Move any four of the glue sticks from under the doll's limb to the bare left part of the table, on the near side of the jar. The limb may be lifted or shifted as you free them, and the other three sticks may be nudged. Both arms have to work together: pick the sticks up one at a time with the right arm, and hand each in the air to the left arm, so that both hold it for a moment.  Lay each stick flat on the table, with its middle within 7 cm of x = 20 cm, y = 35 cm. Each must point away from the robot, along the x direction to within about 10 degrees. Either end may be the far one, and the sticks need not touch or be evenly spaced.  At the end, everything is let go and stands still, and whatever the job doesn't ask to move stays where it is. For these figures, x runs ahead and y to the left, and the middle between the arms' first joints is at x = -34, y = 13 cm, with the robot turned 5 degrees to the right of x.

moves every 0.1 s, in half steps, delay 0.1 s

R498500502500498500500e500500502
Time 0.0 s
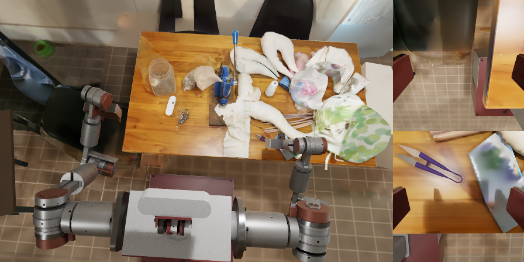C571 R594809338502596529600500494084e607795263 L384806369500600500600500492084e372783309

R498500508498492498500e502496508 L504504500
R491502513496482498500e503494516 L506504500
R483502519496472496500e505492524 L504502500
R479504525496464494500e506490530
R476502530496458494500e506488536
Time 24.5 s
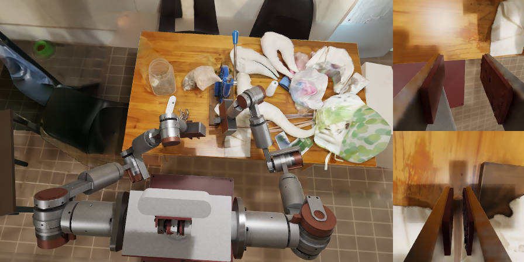C571 R522805359475597499491499600007e580777306 L491779340529596506596472496031e421769316

L452426565487500525508e493388589
L474458538495500514500e491432551
L495486512
hold
hold
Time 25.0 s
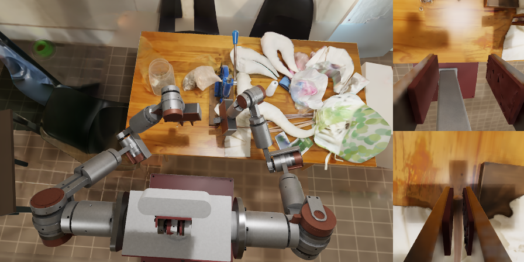C571 R522805359475597499491499600007e580777306 L484768350516599500599484497039e421752330

hold
R492482472504486498493
R487464445508470494493
R484458437510466493493
R482456437510468495493
R482458439508468494493
R484458439508466494493
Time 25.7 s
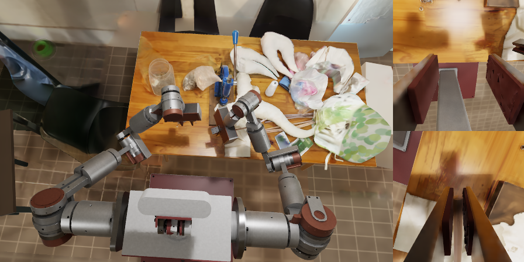C571 R519795343482598500463493593007e577776307 L484768350516599499599484497039e421752330

R482456439510466495493
R480458439510466495493
R477460443510466493493
R473460448510468493493
R476478463506474496493e487476523
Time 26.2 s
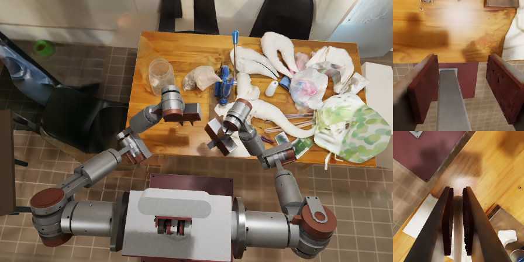C571 R514785329486599503438489578007e572773309 L484768350516599499599484497039e421752330

R478494475504480498493e501482518
R483500481504482498493
R483500483504484498493
R479500483504482500494
R477500483502478502494
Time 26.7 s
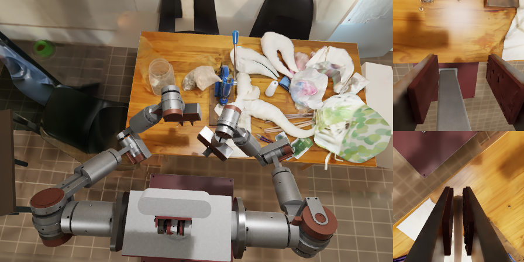C571 R509783322488599504424488564007e569769313 L484768350516599499599484497039e421752330

R477500483502478504494e505490510
R485500491502486502494e509488511
R484500493500486502494
R477500491500482504494
R473500490502482504494
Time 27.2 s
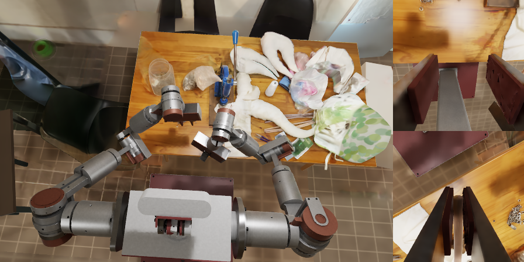C571 R503783319485599504415485550007e568768314 L484768350516599499599484497039e421752330

R479500491502486502494
R480498493502486502493
R476498495502482502493
R474500496500480502494
R476500495500484502494
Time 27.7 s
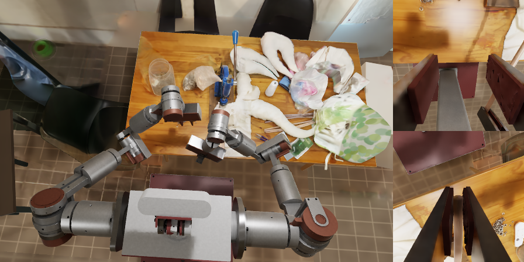C571 R497783317482598503408482535007e565766315 L484768350516599499599484497039e421752330

R464484494502478504493
R451470493502468506494
R447464493502466506493
R445464491504466506494e450474505
R470480496502482502494e468490498
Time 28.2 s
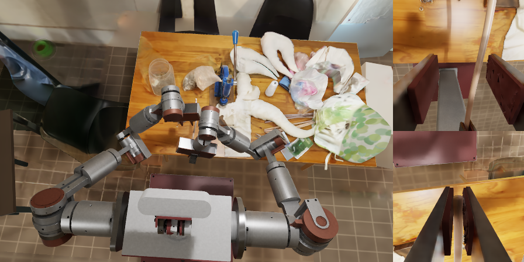C571 R485777315478597499403478509007e559761318 L484768350516599499599484497039e421752330

R492496498
hold
hold
hold
R498484500
R498468500
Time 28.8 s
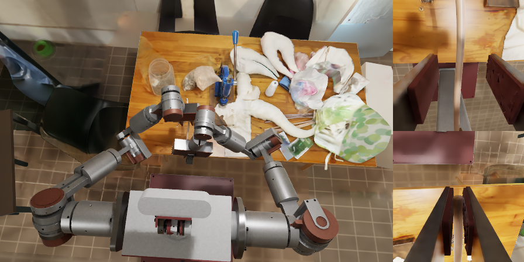C571 R482775315478597498403478504007e555759318 L484768350516599499599484497039e421752330

R498464498
R498464500
R498480500
R498496500
hold
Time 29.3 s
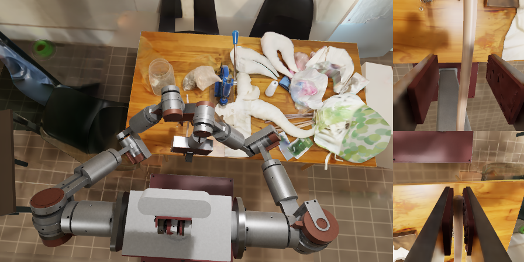C571 R482768315478597499403478504007e552754320 L484768350516599499599484497039e421752330

hold
L500500500500506500460
L500500498500514498460
L500500498500508498480e477488517
L500500500500502500493e481488515
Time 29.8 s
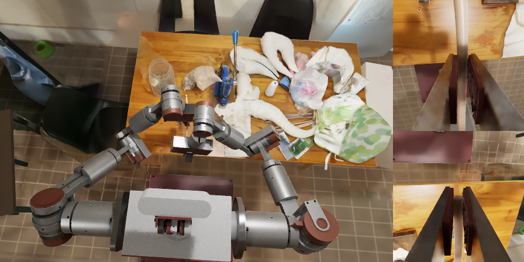C571 R482768315477597499403478504007e551754320 L484768350516599498598484492008e420751330

L498498502500500500493
L498500502500500500493
L500500500
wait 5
R500500500502500500528
R500500500502500500528
R500498500500498502514
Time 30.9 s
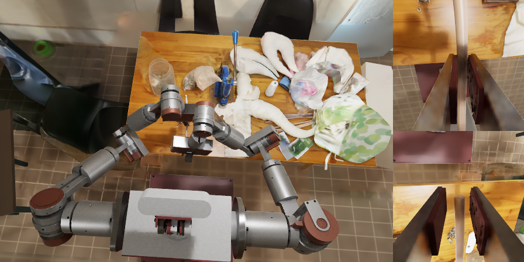C571 R482768315478597499403478505026e551754320 L484768350516599498598484492008e418750332

hold
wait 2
R500496496
R502490492
R501478488
R499468486
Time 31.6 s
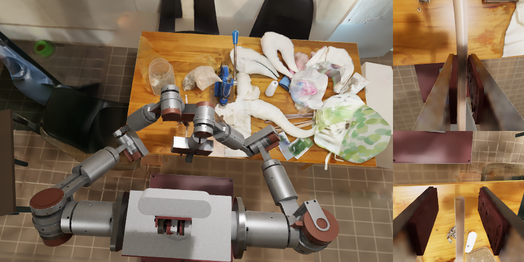C571 R482766314477597499403477504034e551754320 L484768350516599498598484492008e418750332

R499464488500500500482
R499462490500500500482
R500478494500500500493
R500494498
hold
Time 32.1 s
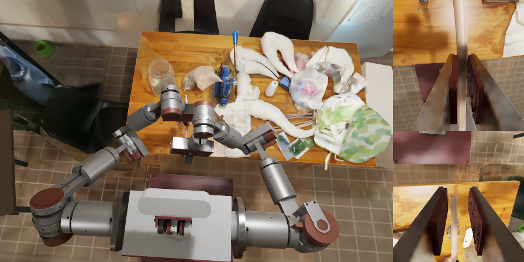C571 R482759312477597499403477504017e546749321 L484768350516599498598484492008e418750332

hold
L496504504e496504500
L485516517498500498493e488516495
L470532532498500494493e475534489
L453550543498498492493e461550482
L435568552496498492493e452562475
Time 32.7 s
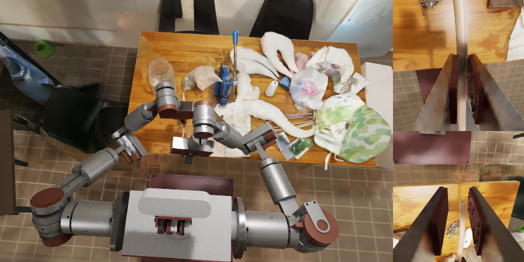C571 R482759312477597499403477504016e546749321 L478774356519598497598480491008e412757329

L417580555498498492493e446568467
L397592554500496494493e439572460
L381602549e437570452
L366606540500494502493e437566448
L359604529500494506493e436562444
